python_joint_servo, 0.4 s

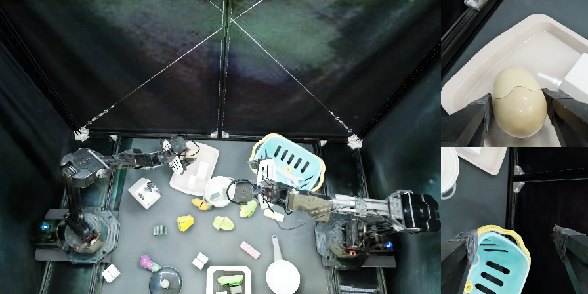R joints -6 -14 16 -39 60 -7, 156 -98 292, 60 42 -68, 73 7 68, 59. L joints 50 21 39 36 -31 -21, 334 115 27, 42 -73 -54, -86 -50 1, 40. Camera -224 22 1237, 44 -2 -90, 2 -100 3
right.servo_j([-0.104, -0.250, 0.274, -0.689, 1.044, -0.127])
right.gripper.move(0.059)
left.servo_j([0.880, 0.364, 0.676, 0.626, -0.535, -0.369])
left.gripper.move(0.040)

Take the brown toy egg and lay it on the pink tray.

right.gripper.move(0.060)
left.servo_j([0.882, 0.392, 0.677, 0.599, -0.567, -0.328])
left.gripper.move(0.034)
